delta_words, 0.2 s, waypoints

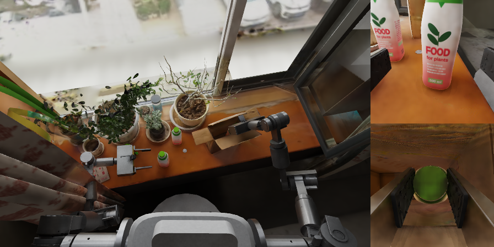R 298 1114 503, -16 90 40, 93 1 36, 30. L -194 1210 341, 98 15 13, 14 -5 -99, 94. Camera 1309, 1 91 42, 100 -1 0

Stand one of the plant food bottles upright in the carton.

R down 2 tipaway 0 close 30 L right 1 down 1 away 1 tipaway 1
